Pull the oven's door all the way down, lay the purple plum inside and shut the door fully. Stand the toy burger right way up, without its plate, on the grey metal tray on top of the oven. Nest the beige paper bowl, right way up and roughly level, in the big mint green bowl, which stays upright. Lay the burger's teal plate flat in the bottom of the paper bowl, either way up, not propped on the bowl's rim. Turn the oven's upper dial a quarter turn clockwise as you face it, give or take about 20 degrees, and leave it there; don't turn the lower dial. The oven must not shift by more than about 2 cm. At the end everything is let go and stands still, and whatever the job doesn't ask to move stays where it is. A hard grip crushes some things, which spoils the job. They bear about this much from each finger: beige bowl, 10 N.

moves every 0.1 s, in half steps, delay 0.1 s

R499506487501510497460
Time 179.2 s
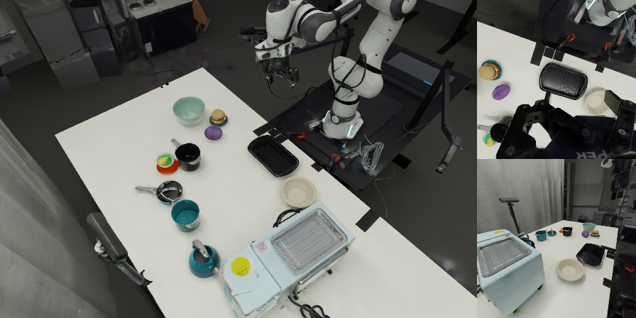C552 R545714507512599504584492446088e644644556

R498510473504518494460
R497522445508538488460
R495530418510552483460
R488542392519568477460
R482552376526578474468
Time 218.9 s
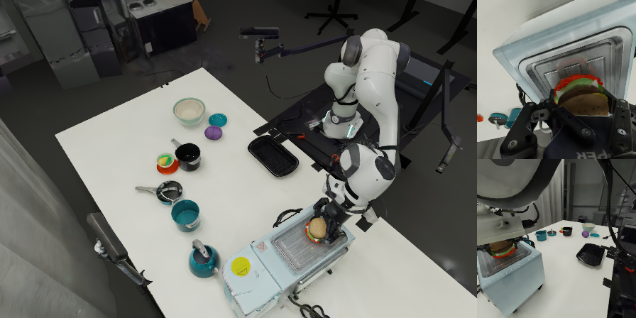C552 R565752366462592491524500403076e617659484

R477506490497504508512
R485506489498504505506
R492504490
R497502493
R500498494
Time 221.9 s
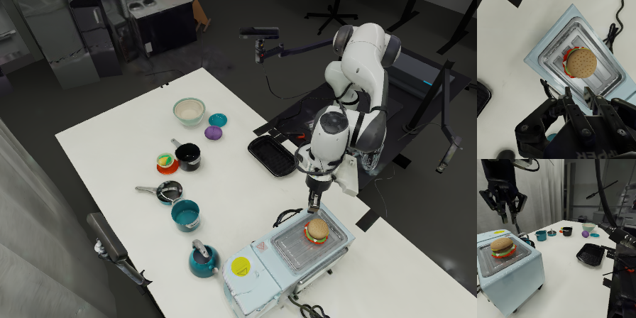C552 R557727377508599486470489405018e609655492

R451538533471562434482
R458552530470566437491
R460562525467570440500
R467564520470568447500
R472562520472564453500
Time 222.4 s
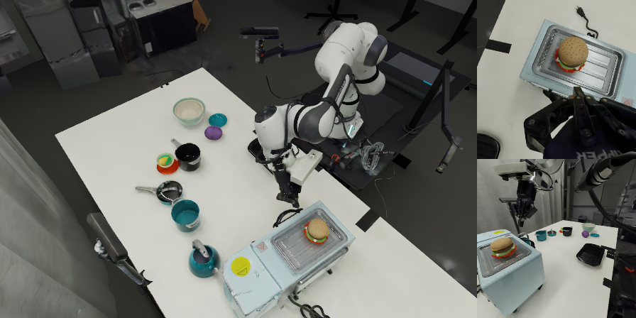C552 R548736381536584460433494426000e601656497

R480546519477552466500
R483534518481542475500
R491516515488528486500
R495502513491518495500
R496494512494512500500
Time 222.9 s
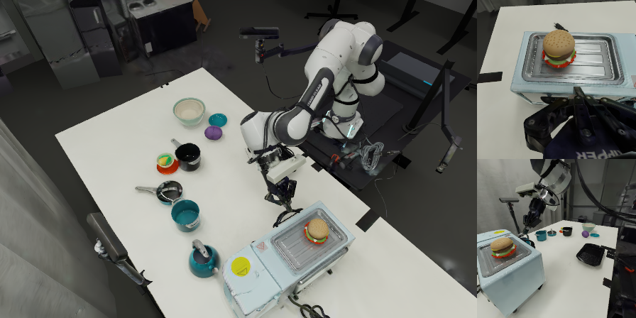C552 R545744382541574446419502442000e599655498

R496490512494510502500
R496492512494510502500
R495494513494510500500
R495496515496506500500
R499500513
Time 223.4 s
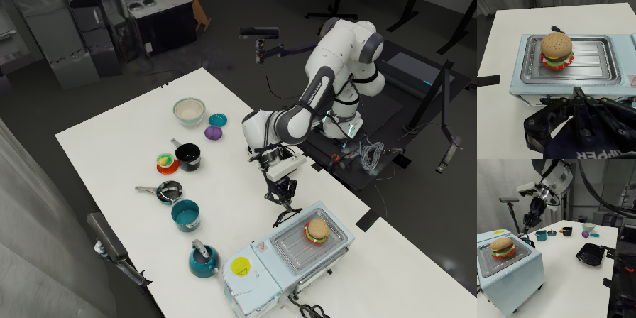C552 R545743383538573443417501445000e599654500

R499502509
R501504502
R501504497
R500502496
R498502496
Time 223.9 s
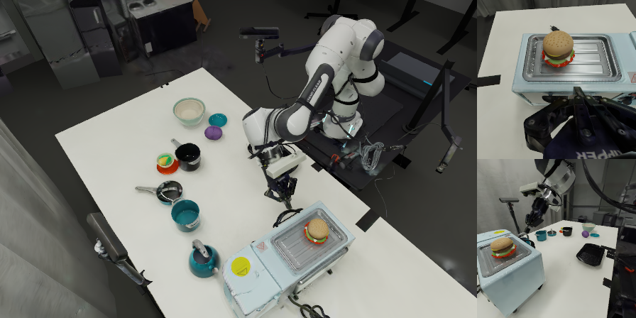C552 R545743384538572442416500445000e600654501

R497500497
R497500497
R497500497
R497500497
R497500497
R497500497
R498514494
R501528491
R503544486
R504558483
R505554485
R505546487
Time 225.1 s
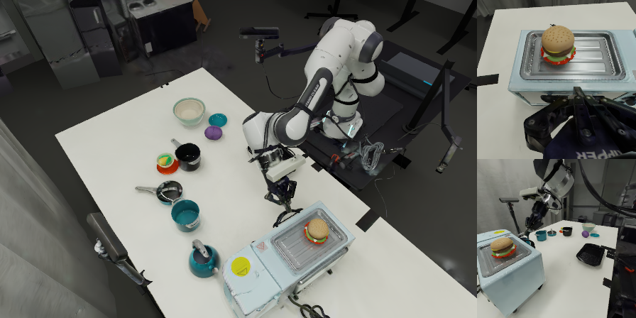C552 R546749383539572442417500445000e599655500

R505534491
R503526492
R502522495
R502524495
R503520497
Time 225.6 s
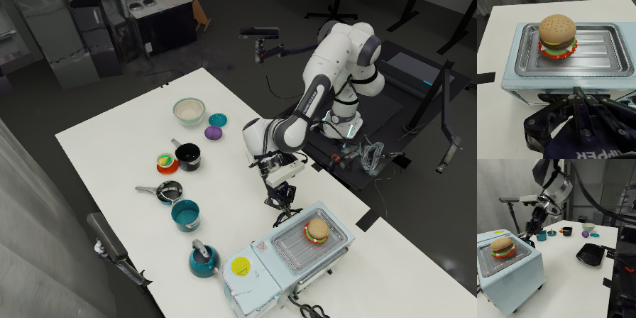C552 R546753382539572442417500445000e597657498

R503516497
R505510496
R505508496
R505506496
R503506497
R504506498
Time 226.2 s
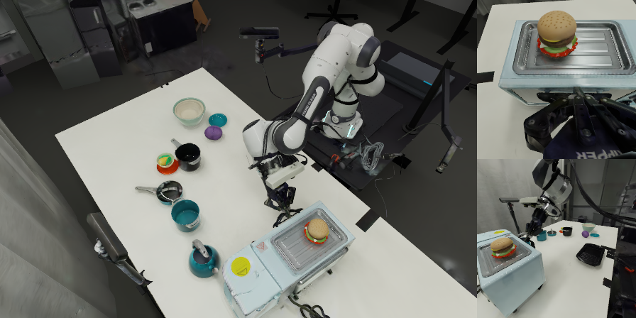C552 R546755382538572442417500445000e597657497

R504506498
R504506498
R504504498
R504504498
R504504498
R506504498
R506504498
R504502498
R506502498
R500504506
R496506512497502499500
R490508519
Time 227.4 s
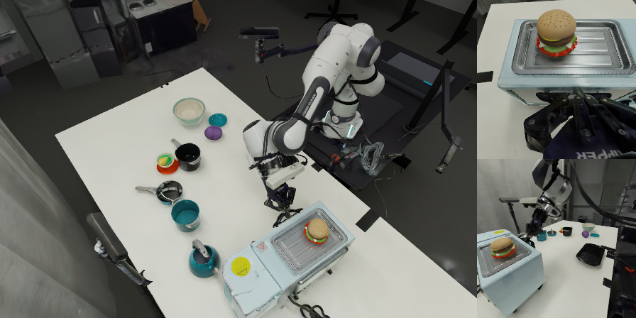C552 R545755382538572442416500445000e597657497

R487510527497500497500
R480512536497500497500
R472516548496500495500
R466520559496500495500
R461526568495500493500
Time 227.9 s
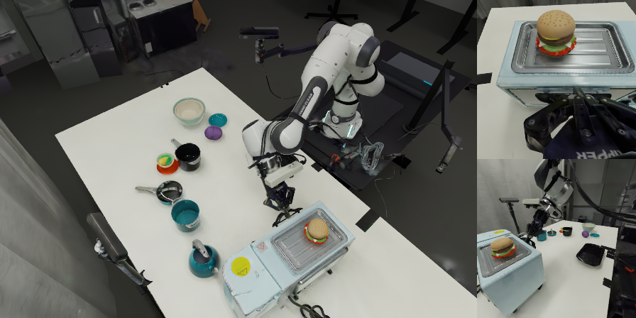C552 R544756383539569438416499446000e596657498

R459532575494498492500
R458538578493498492500
R460546577492498490500
R463552573489498489500
R465558568488496487500
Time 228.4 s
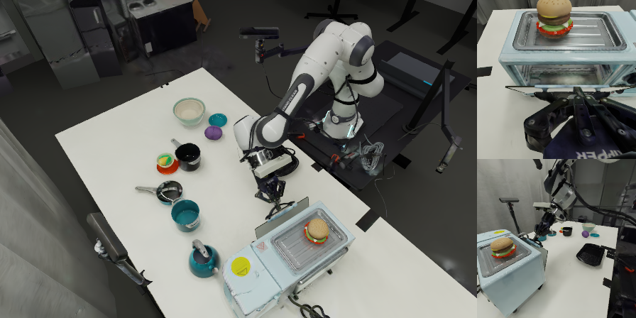C552 R538759393540564434415498447000e593657500

R470562564488496487500
R473566556488496486500
R479568550488496486500
R484568541486494486500
R488568533486494486500
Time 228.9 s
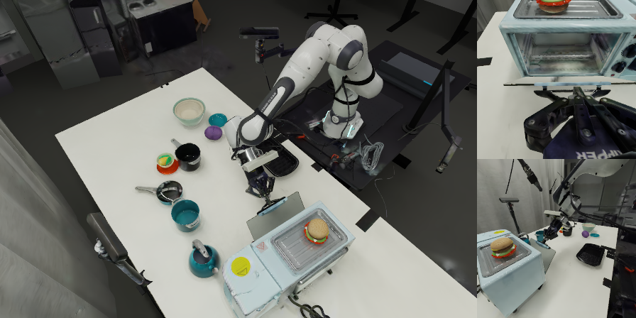C552 R530771405542556429415498448000e584663501

R493568525483494485500
R494566518483492485500
R492552516483492485500
R488536518484492487500
R479508524487494490500
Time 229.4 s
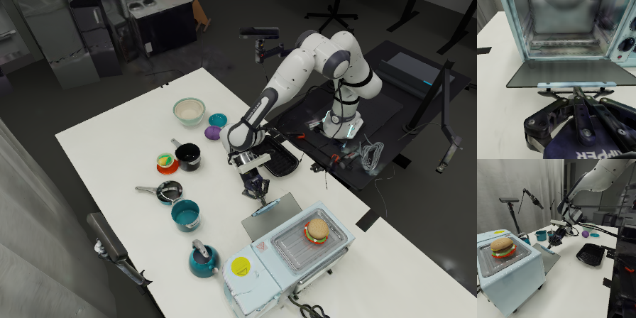C552 R529786411546550426415500447000e576670501

R469484530490496491500
R469470525491498495500
R473468520492498497500
R482472514494496496500
R487474512496496495500
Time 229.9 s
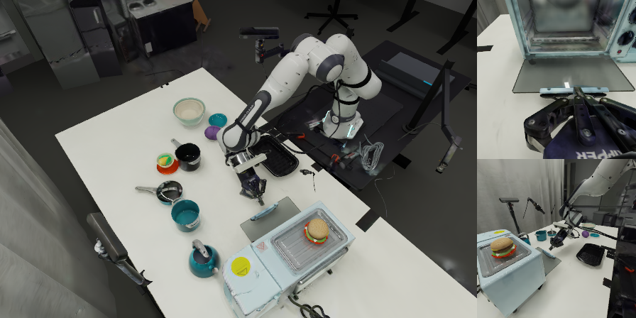C552 R526787414547547425415499447000e573673501

R489476511496496495500
R489476511496496495500
R490480513
R492488512
R497496508
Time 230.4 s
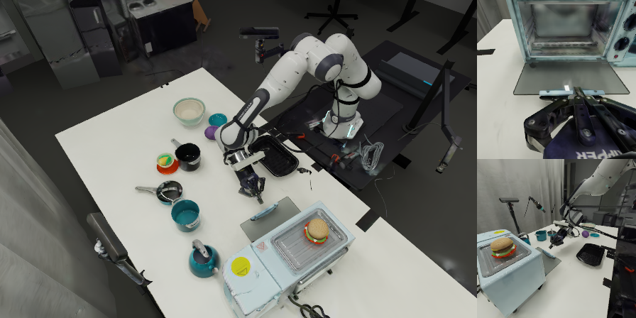C552 R525784415548544424416499446000e572673502

hold
R504504498
R503504497
R503504497
R503502497
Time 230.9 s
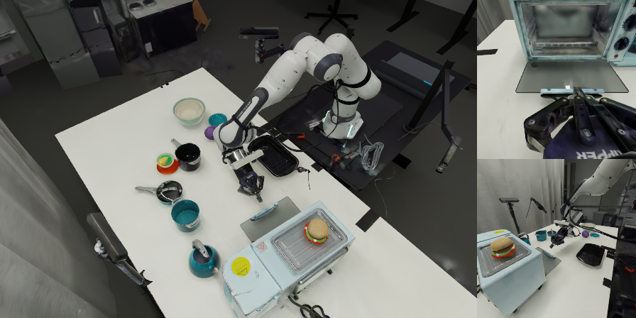C552 R525784415549544425416500446000e572673503

R503500497
hold
hold
hold
hold
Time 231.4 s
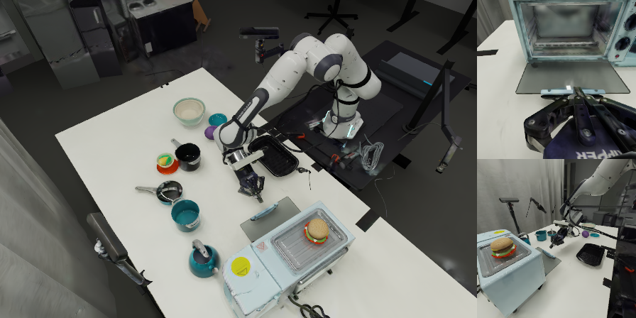C552 R525784415549544425416500445000e572673503

hold
R495484504
R491468510
R485446521502498504500
R482428535500498506500
R469430562501490513540
R461442585503484518540
R448464616505474528540
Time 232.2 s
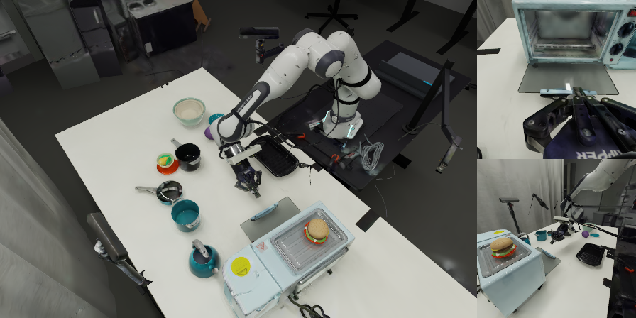C552 R520776420550549428419497442011e573670505

R437480636504468537540
R428490651504460542540
R422494657507454543540
R418496659508450542540
R417498655508448542540
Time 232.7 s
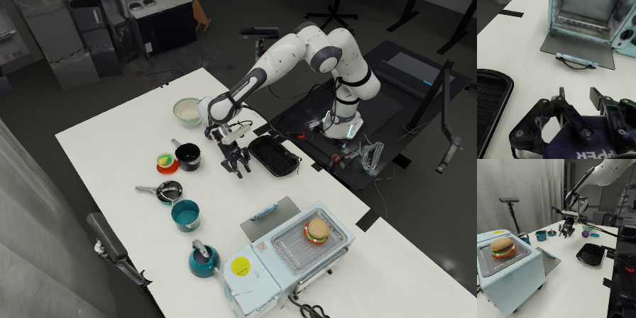C552 R506775449550567445436485424056e572668511

R413502652510448541532
R413508652511446539523
R413510652513446538514
R411510653513444536505
R411508653514444535500
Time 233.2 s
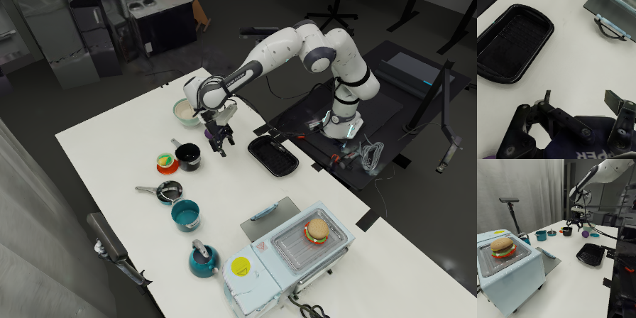C552 R490775479543584468467482407088e569670515

R409508654514444535500
R409508652517446532500
R405510649517448532500
R413512631517454525500
R420514615517458521500
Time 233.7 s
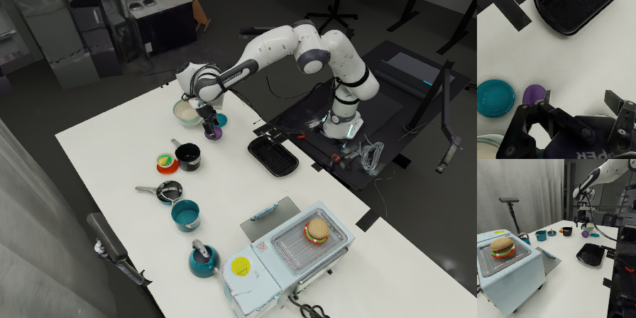C552 R476775506534594490495491401088e567672517

R436514587513464516500
R449512564510470513500
R465510536506478508500
R477508518500484504500
R483506507499488503500
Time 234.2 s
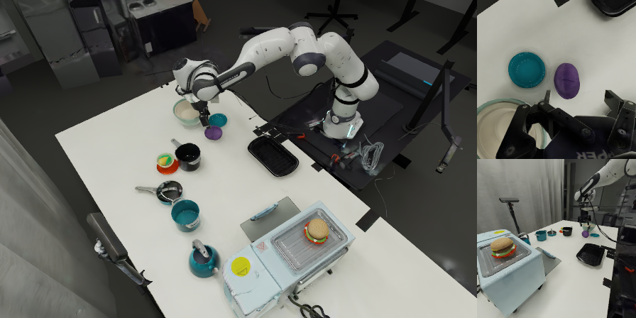C552 R467776521527596504511501401088e564675519

R487506505497490503500
R489506505497490503500
R492506506496492502500
R493506505496494502500
R494504502
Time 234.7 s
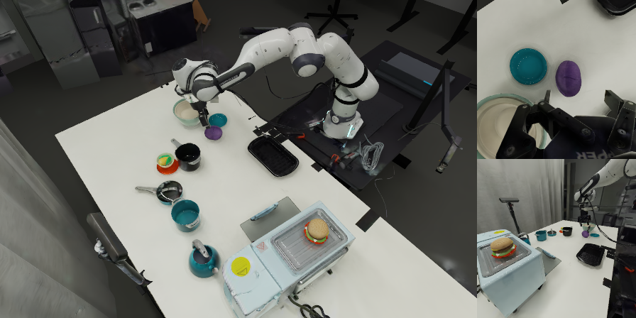C552 R466777521526597504514501401088e564676519

R496502500
R497500497
R498500494
R500500494
R500500496
R500500496
R500500496
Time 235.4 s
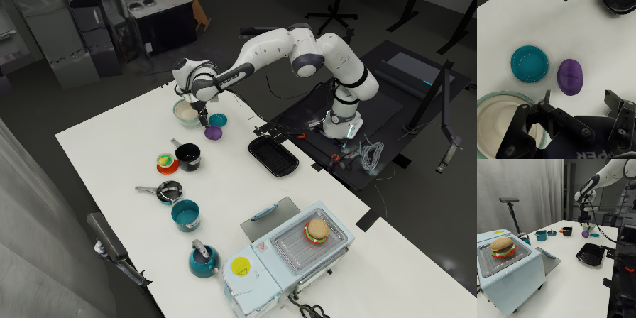C552 R465777521525597504515500401088e563676519

hold
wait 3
R505518502502498499500
R510534503
R517560504500496500500
R523580504500494500500
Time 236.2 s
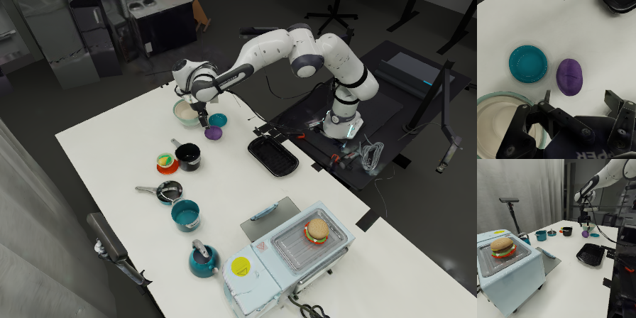C552 R465780522525597504515500401088e563678518

R531592502500492500500
R536594498500492500500
R533580497500494500500
R530564494
R524536495
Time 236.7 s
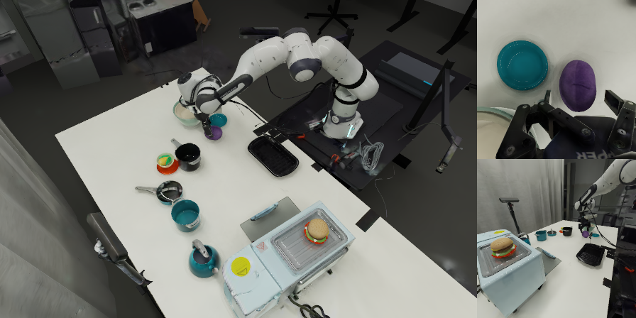C552 R469797523525597505518501402088e561681517

R519516492
R516502491
R513496490
R513496490
R514496492
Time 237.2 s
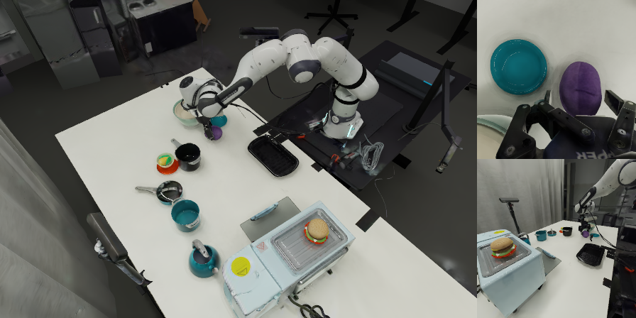C552 R469799523525597506519501402088e561681517

R513494495
R512492497
R506492500
R503494501
hold
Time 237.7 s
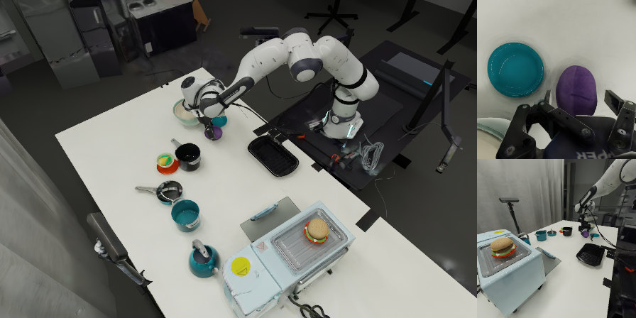C552 R471798522525597505519500402088e562680517

hold
R498504501
R498504501
R496504502
R496502502
R496502502
R496502502
R496502502
R496502502500498500460
R496502502500498500460
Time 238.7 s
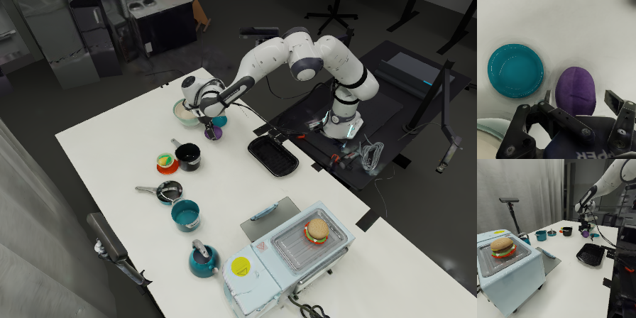C552 R471798522525597505519500402086e562679517

R496502502500498500460
R497502503500498500460
R497502503500500500460
R497502503500500500460
R499502503500500500460
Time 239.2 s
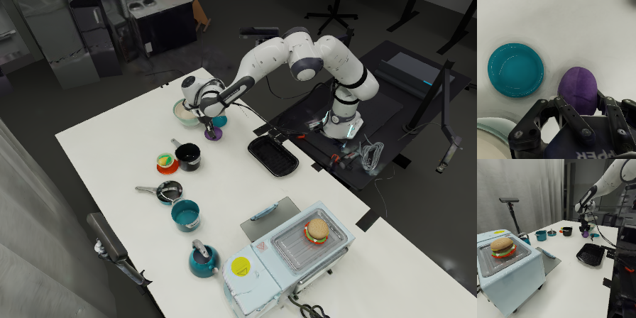C552 R471798522525597505520500402051e562679517

R498502501502500499460
R498502501502500499460
hold
hold
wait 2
R500482500
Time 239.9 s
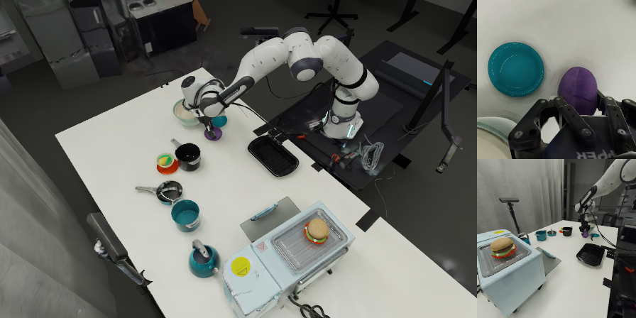C552 R471799522525597505520500402051e562679517

R503462501
R506430498
R510402494
R527392476497510493490
R539394458495516487490
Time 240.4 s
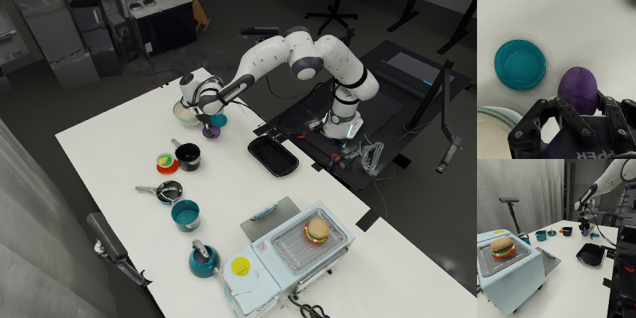C552 R469791521524597505521500402051e563678517

R561420423494526479490
R577446388492534475490
R593466352487542469490
R602476331486548465490
R605476323485550463490
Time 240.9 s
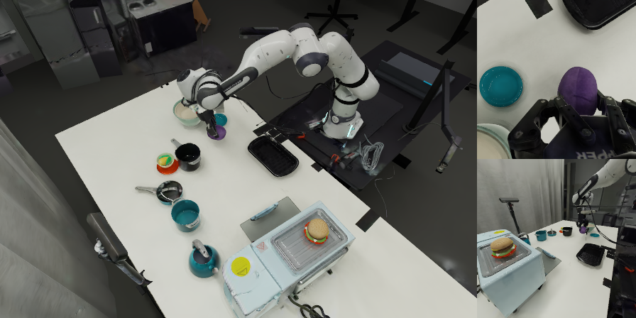C552 R480783502538592495502493400051e566674515

R605474323485550463490
R603472324484550461490
R606472327484550461490
R609474328483548459490
R612476329483548459490
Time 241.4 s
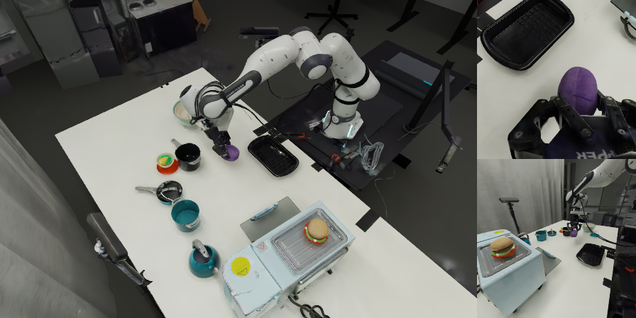C552 R496781469552581473472486405051e567675510

R614474330485548459490
R612472331485548459490
R611470333485548459490
R608470335486550460490
R606472336489550461490
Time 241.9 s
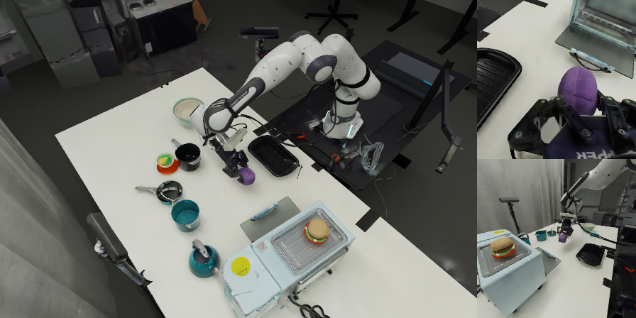C552 R514779436560562450446486417051e570675506

R606474336489550463490
R605474338491550463490
R604474341491550463490
R598478358493544466490
R591484374497538471490
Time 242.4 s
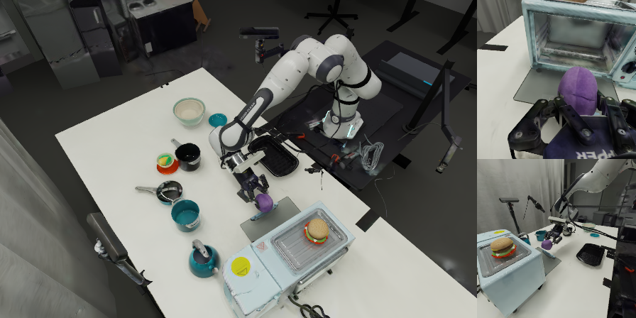C552 R531777402556542429424493436051e574674500

R583494392501528480490
R578500401504520488490
R577506404506514493490
R575510402507510495490
R571516404507508495490
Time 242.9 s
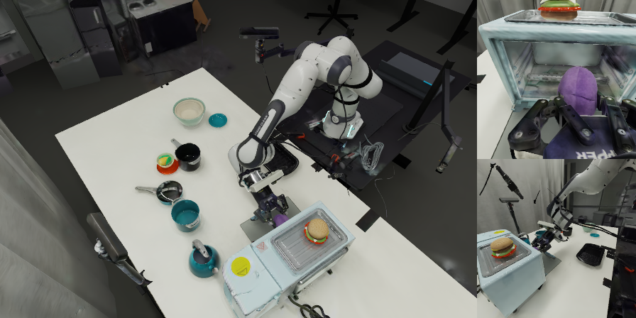C552 R546777381552537424418497442051e578674493

R563520405505508496490
R544524424505508496490
R528528441504508494490
R512534465504508494490
R499538481504510494490
